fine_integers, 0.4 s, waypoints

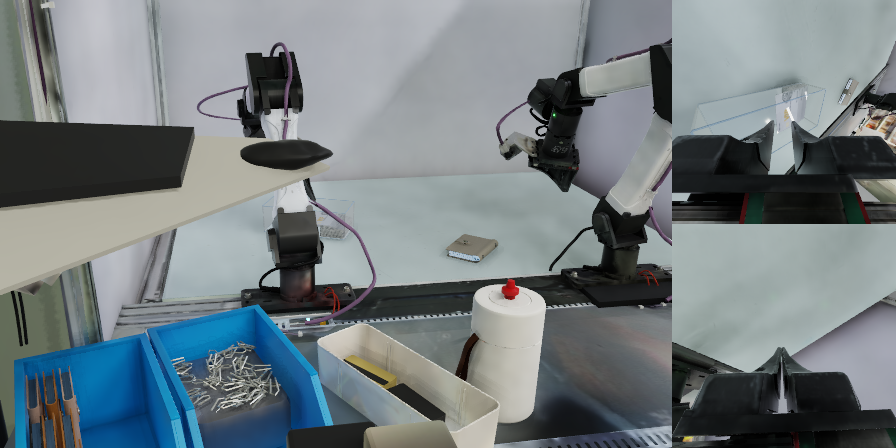R 240 -300 124, 38 -4 -92, 87 -33 37, 0. L 389 247 72, 7 -64 -77, -32 -74 59, 25. Camera -1033 393 534, 93 -14 -35, -15 -99 0
23968,-30048,12415,23299,16380,4264,0,38861,24702,7208,24299,-3643,2256,2458

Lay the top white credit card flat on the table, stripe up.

23972,-30044,12422,23302,16355,4240,0,38177,24161,4723,24117,-3778,1731,2791
